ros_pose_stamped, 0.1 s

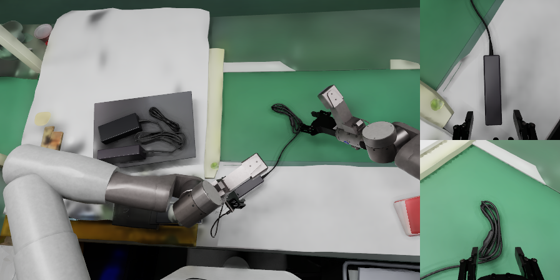R 517 -233 42, 55 45 -70, 63 -77 0, 56. L 269 6 74, 22 -31 -93, -81 -58 0, 61. Camera 148 -1 832, 35 11 -93, 4 -99 -10
right_pose: {position: {x: 0.5170, y: -0.2329, z: 0.0424}, orientation: {x: -0.869, y: -0.311, z: -0.364, w: 0.128}}
right_gripper: {position: 0.0559}
left_pose: {position: {x: 0.2686, y: 0.0061, z: 0.0735}, orientation: {x: 0.872, y: -0.449, z: 0.171, w: 0.090}}
left_gripper: {position: 0.0606}

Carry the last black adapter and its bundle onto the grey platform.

right_pose: {position: {x: 0.5261, y: -0.2257, z: 0.0324}, orientation: {x: -0.868, y: -0.314, z: -0.361, w: 0.130}}
right_gripper: {position: 0.0570}
left_pose: {position: {x: 0.2721, y: 0.0003, z: 0.0633}, orientation: {x: 0.873, y: -0.448, z: 0.170, w: 0.090}}
left_gripper: {position: 0.0594}
